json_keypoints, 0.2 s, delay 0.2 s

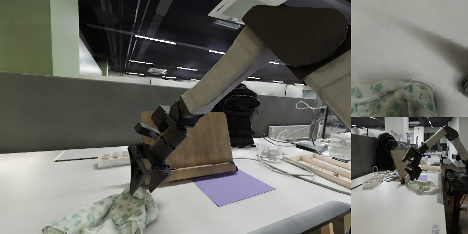R 425 238 48, 27 57 -78, 51 -77 -39, 74. Camera 43 312 292, 92 -38 -10, -38 -92 5
{"arm": {"points": [392.8, 170.5, 141.6, 401.5, 274.7, 66.2, 449.0, 202.1, 30.0]}}

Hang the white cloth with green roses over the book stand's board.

{"arm": {"points": [386.3, 167.4, 131.1, 394.0, 269.5, 52.9, 439.9, 195.6, 17.4]}}
